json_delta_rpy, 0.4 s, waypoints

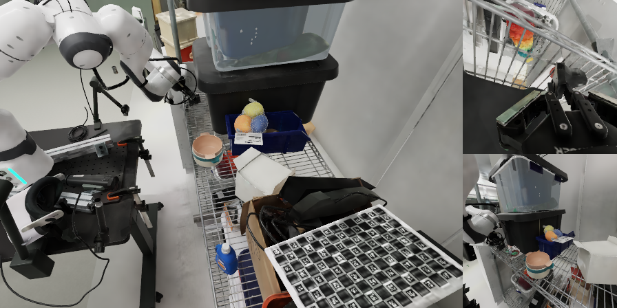R 568 458 47, 47 30 -83, -55 84 -1, 23. Camera 613 -675 776, 9 69 -72, 99 -13 0

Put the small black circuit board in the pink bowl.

{"arm": {"position": {"x": -1.9, "y": -1.3, "z": 14.1}, "rotation": {"roll": 0.1, "pitch": 0.1, "yaw": -0.1}, "grip": 0.00}}
